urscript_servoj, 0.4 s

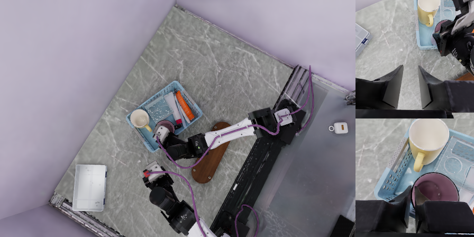R joints 49 132 102 -9 40 27, 459 72 92, 88 3 -47, 4 -100 1, 8. L joints -10 80 64 -20 13 10, 389 202 206, 74 -37 -57, -45 -89 0, 33. Camera 337 130 1233, 8 -15 -99, -86 -50 1
servoj([0.8536, 2.2962, 1.7735, -0.1530, 0.6977, 0.4632]) # right
rq_move(233) # right
servoj([-0.1722, 1.4038, 1.1237, -0.3557, 0.2306, 0.1696]) # left
rq_move(160) # left

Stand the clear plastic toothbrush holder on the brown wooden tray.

servoj([0.8531, 2.2584, 1.9671, -0.3804, 0.6979, 0.4685]) # right
rq_move(255) # right
rq_move(164) # left
